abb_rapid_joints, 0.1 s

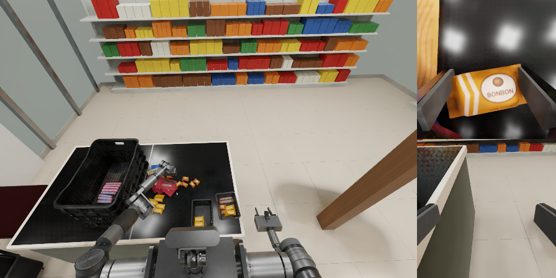R joints 62 -74 -76 -119 28 25 -7, 374 -425 105, 93 -1 -37, -2 -100 -1, 80. L joints -144 -96 141 -30 -27 64 -29, 733 285 16, 27 3 -96, -5 -100 -5, 53. Camera -101 -47 1312, 70 -2 -71, -4 -100 -1
T_ROB_R: MoveAbsJ [61.5,-73.8,-75.8,-118.7,28.3,25.1,-7.4], vmax, fine, tool0;
T_ROB_R: g_MoveTo 80.0;
T_ROB_L: MoveAbsJ [-144.2,-96.1,140.7,-29.7,-26.9,64.2,-29.0], vmax, fine, tool0;
T_ROB_L: g_MoveTo 52.7;

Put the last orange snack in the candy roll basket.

T_ROB_R: g_MoveTo 79.4;
T_ROB_L: MoveAbsJ [-144.4,-96.2,140.7,-29.6,-27.0,64.3,-28.9], vmax, fine, tool0;
T_ROB_L: g_MoveTo 49.8;
